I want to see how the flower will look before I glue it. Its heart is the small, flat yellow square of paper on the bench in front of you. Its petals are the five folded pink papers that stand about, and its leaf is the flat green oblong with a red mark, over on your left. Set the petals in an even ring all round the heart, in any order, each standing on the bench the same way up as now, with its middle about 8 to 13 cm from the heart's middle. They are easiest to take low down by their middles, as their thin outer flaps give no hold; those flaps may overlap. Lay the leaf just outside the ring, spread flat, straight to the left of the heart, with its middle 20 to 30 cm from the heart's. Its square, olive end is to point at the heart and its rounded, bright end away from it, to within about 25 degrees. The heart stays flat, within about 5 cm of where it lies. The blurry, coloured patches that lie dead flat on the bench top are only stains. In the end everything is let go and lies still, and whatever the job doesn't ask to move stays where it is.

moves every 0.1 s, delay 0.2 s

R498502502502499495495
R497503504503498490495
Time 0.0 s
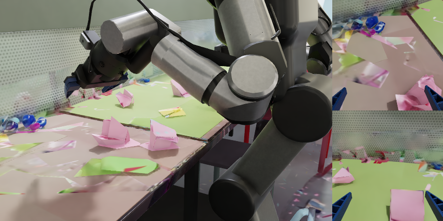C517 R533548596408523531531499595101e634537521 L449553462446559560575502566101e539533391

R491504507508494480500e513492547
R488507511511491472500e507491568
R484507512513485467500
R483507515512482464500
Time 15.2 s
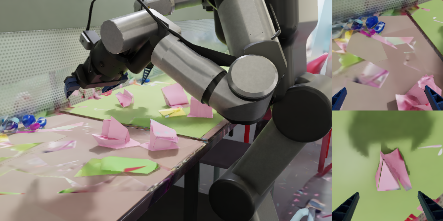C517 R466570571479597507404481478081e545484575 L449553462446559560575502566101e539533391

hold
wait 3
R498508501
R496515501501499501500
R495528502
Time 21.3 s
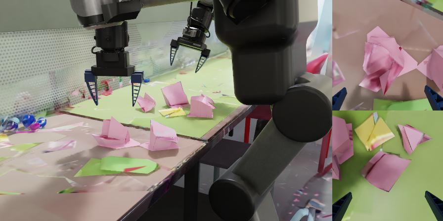C517 R526555583466587463412484544101e608472594 L465565479500600500600500492101e469489416

R537495533483514495500 Le497480502
R525496522488510497500 L498499498
R516499515493507498500
R507501505497503499500
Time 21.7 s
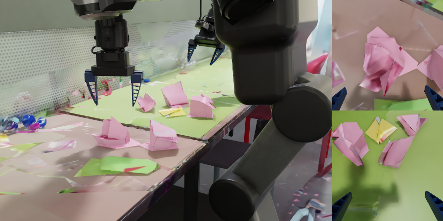C517 R538552594462579452420499560101e614470593 L465565479499600501600501492101e469486417

R502501502 Le499488503
Le499489502
hold
hold
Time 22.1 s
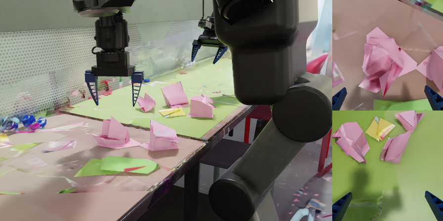C517 R540552595462579451421500562101e614470593 L465566479500600500600501492101e469485417

hold
L501510501
L500519503500499499500
L501536502
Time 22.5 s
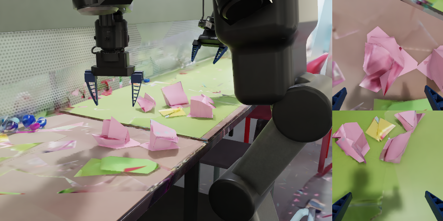C517 R540552595462579451421500562101e614470593 L465567479499600501600501492101e469486418

L501547501499499499500e499516511
L503545499e499513511
L500536499
L500524500
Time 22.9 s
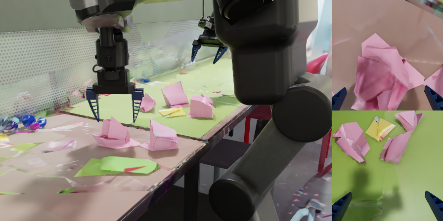C517 R540552595462579451421500562101e614470593 L466583480501600500600499493101e469491420

L501516498
L500507500500500500460
L500503500500500500460
L500501500500500500463
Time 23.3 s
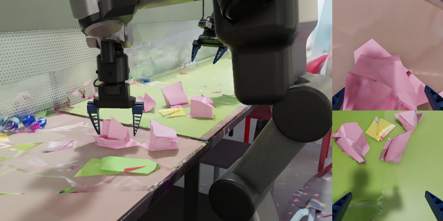C517 R540552595462579451421500562101e614470593 L466589479501600500600499494087e469494422

L500501500500500500474
L500501500500500500475
L500500500500500500476
L500500500500500500476
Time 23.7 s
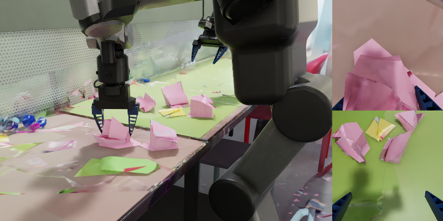C517 R540552595462579451421500562101e614470593 L466590480501600500600499494074e469494422

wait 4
L500492500500500500504
L500484500
L505477512
L511475523500499501500
L521482541
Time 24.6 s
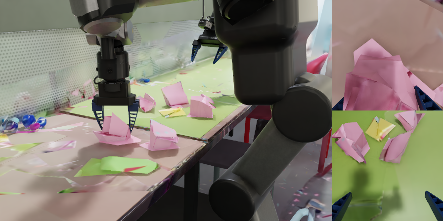C517 R540552595462579451421500562101e614470593 L466584480501600499600499495075e468492425

L527490551501499500500e496499549
L530495557e499499557
L527497555500499501500
L527500552
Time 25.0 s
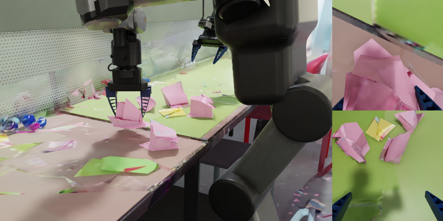C517 R540552595462579451421500562101e614470593 L476580499501600500600499497075e468492439

L526503548500499501500
L521506540e514498544
L518509534500499500500e514496539
L510513522
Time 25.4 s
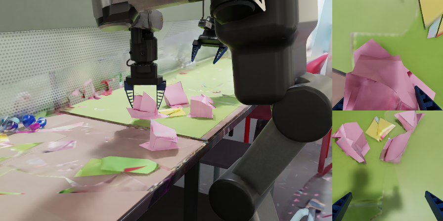C517 R540552595462579451421500562101e614470593 L487581519501600500600499499075e471494459

L507517513
L503515505
L501510501e503497506
L500505500500500500523e501494504
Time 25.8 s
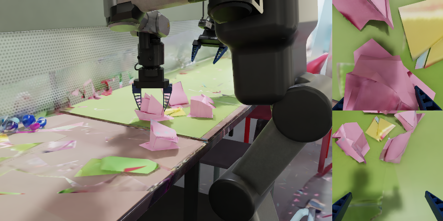C517 R540552595462579451421500562101e614470593 L490586525500600500600500501075e475495467

L498501500500500501523
L500500500500500500515
hold
hold
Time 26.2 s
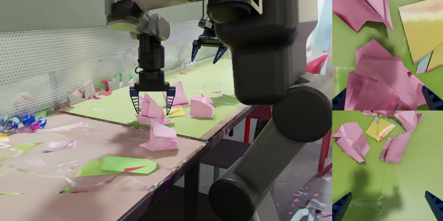C517 R540552595462579451421500562101e614470593 L490588525500600500600500501097e475494468

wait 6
L500492500
L500483500
L499465501
L499451500
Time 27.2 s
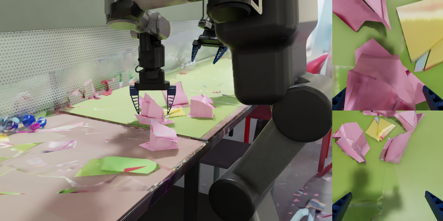C517 R540552595462579451421500562101e614470593 L491585525500600500600500500097e475491468

L499453497501506501500e495463494
L500462492501512501500e495464492
L500475480500525501500
L502484472500535501500
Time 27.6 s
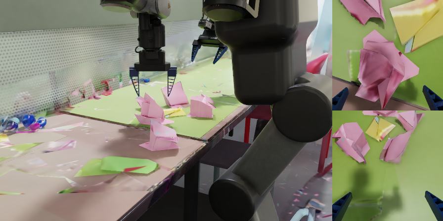C517 R540552595462579451421500562101e614470593 L491567524500600500600500492097e472481465

L504493467499538500500
L504497467500539500500
L504500465500539500500e494486474
L504501465500539500500e495485475
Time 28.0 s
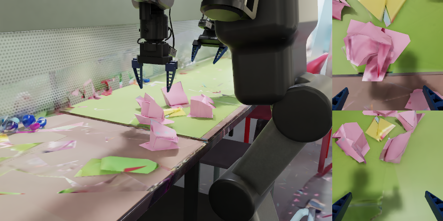C517 R540552595462579451421500562101e614470593 L492563512500600500580500440097e469474456

L503500465500539501500
L504500467500539500500
L505502466499539500500
L505503466499539500500
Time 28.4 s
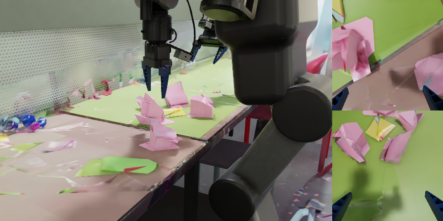C517 R540552595462579451421500562101e614470593 L494563498500600500531500405097e468471445

L505506465500539500500
L505508465500538500500
L506512465499538499500
L506514466499538499500
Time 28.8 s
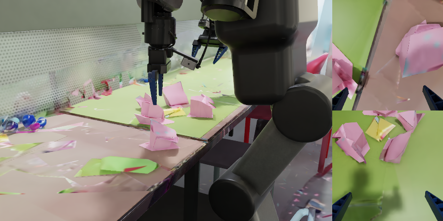C517 R540552595462579451421500562101e614470593 L496565485499600500473500404097e467470434

L505513469499532500500
L505512473500527500500
L504508482500519499500
L503505487499510499500
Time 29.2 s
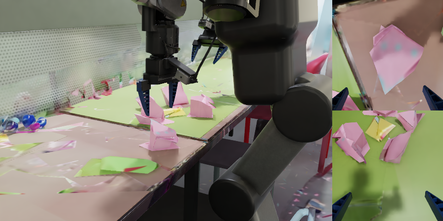C517 R540552595462579451421500562101e614470593 L498570473499600500429500429097e468470424

L501503495500505500500
L501501497e500505495
Le500505496
hold
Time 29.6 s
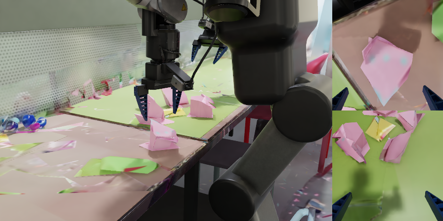C517 R540552595462579451421500562101e614470593 L498571470500600500423500437097e469471421

hold
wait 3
L501508500500498500500
L501515500500497500500
L502528500499497499500
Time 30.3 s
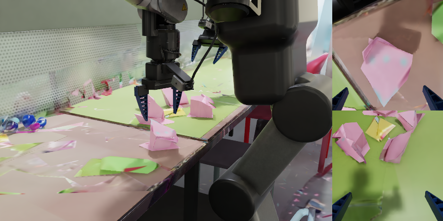C517 R540552595462579451421500562101e614470593 L498572470499600500424500436097e468473421

L502537500
L503535499
L503529498e501530499
L502520499e502524496
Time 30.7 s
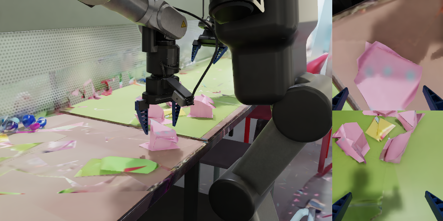C517 R540552595462579451421500562101e614470593 L498584470500600500425500434097e467481423

L502513499
L501506501500499500460
L501502501500499500460
L500501500500500500466
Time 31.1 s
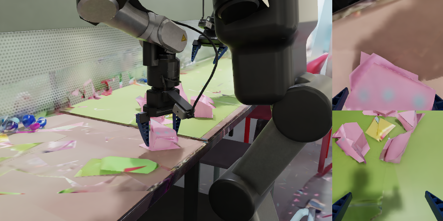C517 R540552595462579451421500562101e614470593 L499590470500600500426500433081e468488423

L500500500500500500472
L500500500500500500473
L500500500500500500473
hold
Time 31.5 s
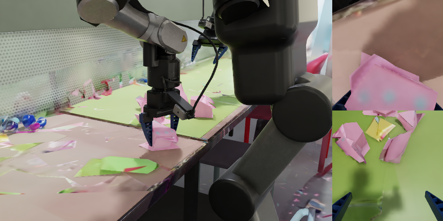C517 R540552595462579451421500562101e614470593 L499590470500600500426500433077e468487423

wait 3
L500491500500500500504
L500483500
L505477515501504500500
L511476529501509500500
L518483546501515500500
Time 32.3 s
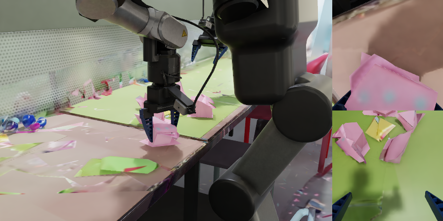C517 R540552595462579451421500562101e614470593 L500585471501600499425500434077e467486427

L521491554501518501500
L524496558501519501500
L524498557501518500500
L523500555501517500500
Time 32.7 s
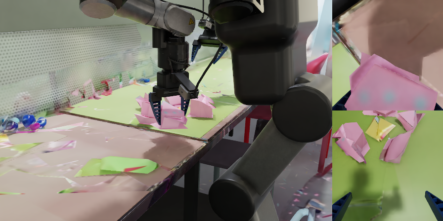C517 R540552595462579451421500562101e614470593 L508580491500600499412500453077e468486446

L522501552500516501500
L519505545500514500500e521498547
L516508539501512500500e520498538
L509514526500508501500
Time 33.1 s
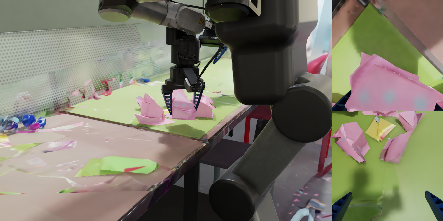C517 R540552595462579451421500562101e614470593 L518581512501600500403501475077e474489466

L508518516500505500500
L504516506
L502511501
L500505500500500500524
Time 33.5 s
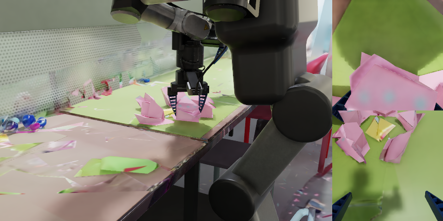C517 R540552595462579451421500562101e614470593 L520587519500600500401500483077e478490475

L500502501500500500524
L501501501500501500515
hold
hold
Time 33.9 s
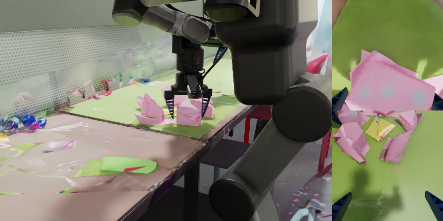C517 R540552595462579451421500562101e614470593 L520588519500600500401500483099e479491475

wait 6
L500492500
L500483500
L499464501
L498451501
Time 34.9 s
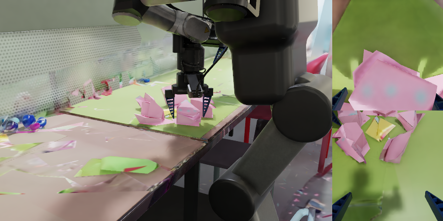C517 R540552595462579451421500562101e614470593 L521585519500600499401500484099e479489475

L494452496501496501460
L490460489501493501460e492463485
L479473474500486500460e486468471
L469482463501480501466
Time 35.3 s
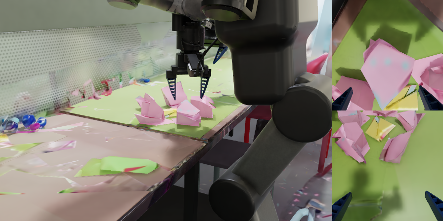C517 R540552595462579451421500562101e614470593 L519568517500600499402500479066e475479469

L465493454500477500478
L466498453500477500492
L466500452499475500500
L467500453499476500500
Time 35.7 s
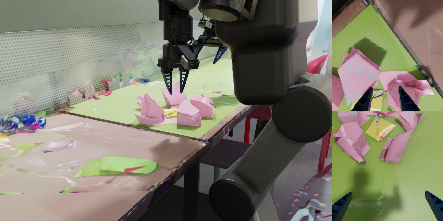C517 R540552595462579451421500562101e614470593 L504563498500600500416500445033e469470448

L467501453500476500500
L467501452500475500500
L469504450500475500500
L472507449500475500500
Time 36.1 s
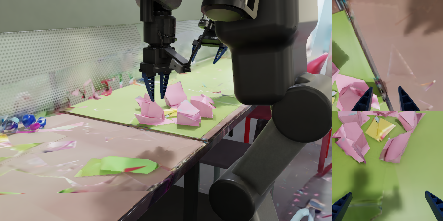C517 R540552595462579451421500562101e614470593 L490564479500600500440500420033e469468424

L477512447499475499500
L479515447499475499500
L483520446500476500500
L485523445500476500500
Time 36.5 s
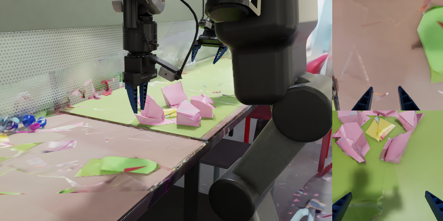C517 R540552595462579451421500562101e614470593 L481568461500600500467500406033e476466405

L491526444499477499500
L492528445499477499500
L495526452499481499500
L496523457499483500500
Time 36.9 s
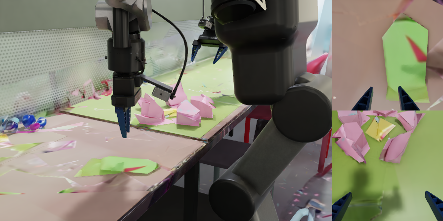C517 R540552595462579451421500562101e614470593 L476578440500600501499501400033e485465392

L498515472499489500500
L499510480499493499500
L499504492500496500500
L500501496
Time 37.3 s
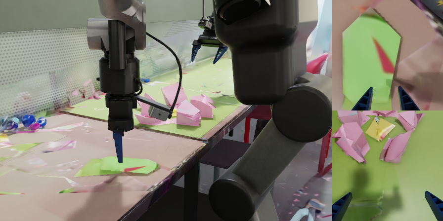C517 R540552595462579451421500562101e614470593 L475585428500600501516501401033e488464388

hold
hold
hold
hold
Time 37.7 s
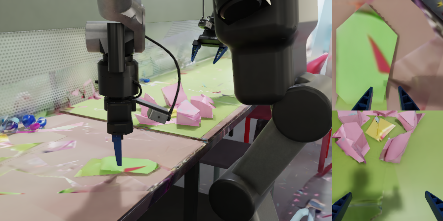C517 R540552595462579451421500562101e614470593 L475585427500600500518500402033e488465388

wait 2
L500502499
L500504500
L501505500
L500504501
L500505500
L500505500500499500500
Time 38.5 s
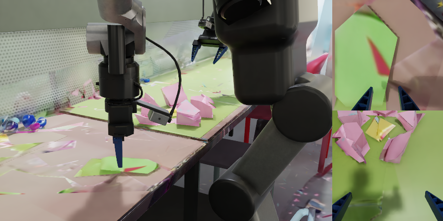C517 R540552595462579451421500562101e614470593 L475586427500600500518500402033e488465388

L500505500
L500505501
L500505501
L500505500
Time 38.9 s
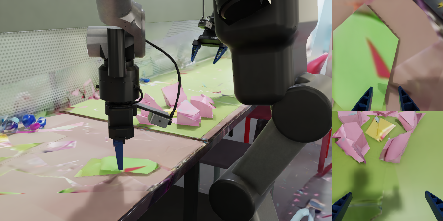C517 R540552595462579451421500562101e614470593 L475588427500600500519500402033e487467388

L500505500500499499500e499508498
L500505500e500508498
L500504499
L501504499
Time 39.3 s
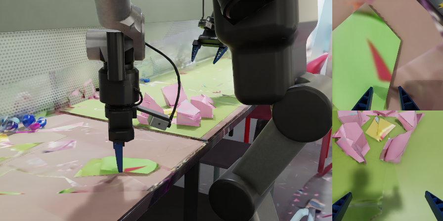C517 R540552595462579451421500562101e614470593 L475590427501600500520500402033e487468389

L500503500
L500503501
L500500500
L500500500
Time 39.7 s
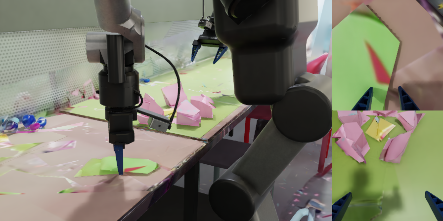C517 R540552595462579451421500562101e614470593 L475591427501600500520500402033e486469388

hold
hold
L500500501500500500467
L500500501500500500467
L500500500500500500482
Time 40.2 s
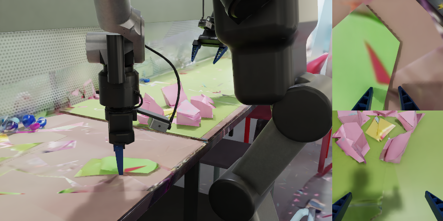C517 R540552595462579451421500562101e614470593 L475591427501600500520500402013e486469388

L500500500500500500493
L500500500500500500493
L500500500500500500493
hold
